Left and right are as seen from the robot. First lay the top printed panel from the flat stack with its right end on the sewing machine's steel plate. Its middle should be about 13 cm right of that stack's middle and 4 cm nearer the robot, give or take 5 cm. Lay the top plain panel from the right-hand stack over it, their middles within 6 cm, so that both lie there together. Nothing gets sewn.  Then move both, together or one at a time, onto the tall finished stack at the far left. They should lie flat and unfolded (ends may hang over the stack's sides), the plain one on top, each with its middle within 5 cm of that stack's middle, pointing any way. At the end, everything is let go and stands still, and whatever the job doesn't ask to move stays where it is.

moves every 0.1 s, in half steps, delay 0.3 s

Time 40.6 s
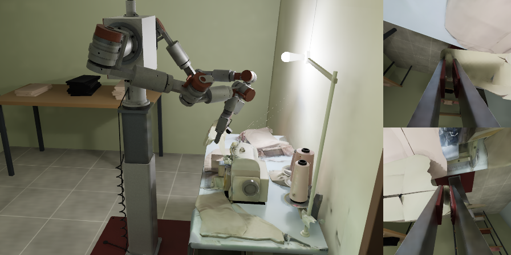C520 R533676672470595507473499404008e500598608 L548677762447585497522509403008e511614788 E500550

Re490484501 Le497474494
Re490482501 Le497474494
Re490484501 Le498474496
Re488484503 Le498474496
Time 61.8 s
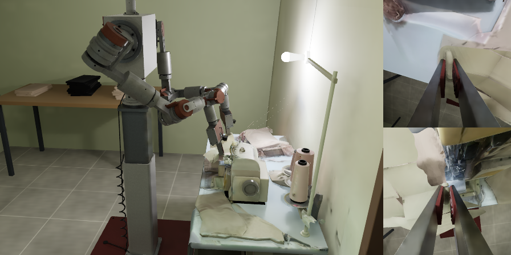C520 R541693672528596494474501403008e478619607 L557699758514598514516512402008e470639770 E500550

hold
L500500498
L497500494
L499500490
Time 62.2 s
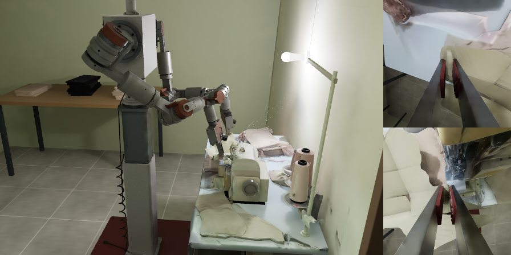C520 R541693672528596494474501403008e478619607 L558699758513597521516518403008e471639769 E500550

L498500482494500499492
L498500476490500497492
L498502474488500499492
L498502474488500499492
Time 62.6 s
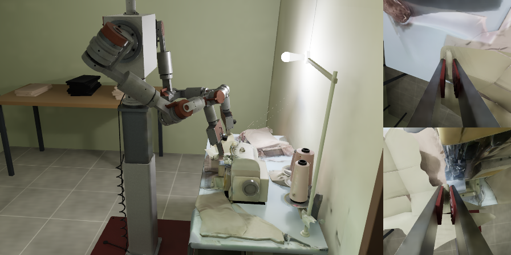C520 R541693672528596494474501403008e478619607 L558699757513597520516518403008e471639768 E500550

L498500480490500499492
L497500488494500499492
L499500494e499500510
Le503500510
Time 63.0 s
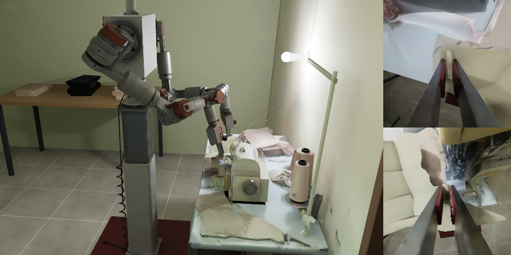C520 R541693672528596494474501403008e478619607 L558698752515598512516510402008e470639767 E500550

hold
hold
hold
R502504502500500498492 L500510504494500501492
